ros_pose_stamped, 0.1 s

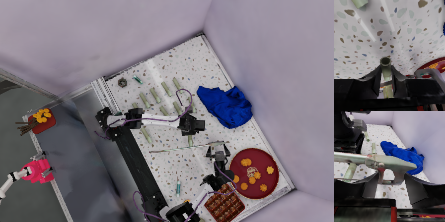R 462 -145 169, 47 87 -13, 87 -43 24, 70. L 378 -13 89, 15 -7 -99, 88 -45 17, 25. Camera 219 -13 1434, 9 13 -99, 84 -54 0
right_pose: {position: {x: 0.4623, y: -0.1452, z: 0.1695}, orientation: {x: -0.594, y: -0.460, z: -0.603, w: 0.267}}
right_gripper: {position: 0.0701}
left_pose: {position: {x: 0.3784, y: -0.0133, z: 0.0893}, orientation: {x: 0.850, y: 0.520, z: 0.047, w: 0.068}}
left_gripper: {position: 0.0252}

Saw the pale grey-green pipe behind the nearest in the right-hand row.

right_pose: {position: {x: 0.4622, y: -0.1451, z: 0.1696}, orientation: {x: -0.593, y: -0.461, z: -0.603, w: 0.267}}
right_gripper: {position: 0.0301}
left_pose: {position: {x: 0.3617, y: 0.0251, z: 0.0888}, orientation: {x: 0.819, y: 0.571, z: 0.029, w: 0.054}}
left_gripper: {position: 0.0000}
